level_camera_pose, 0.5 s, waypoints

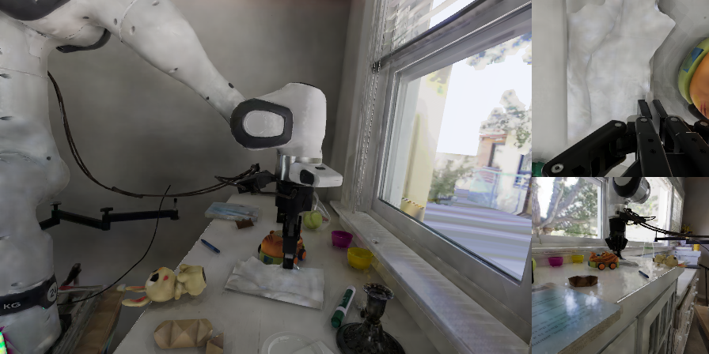R 67 247 509, 0 100 -1, 15 1 99, 9. Camera 285, 1 15 99, 100 -8 0
R517562377500600499515501599009

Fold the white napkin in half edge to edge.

R517549375500600500514500599024
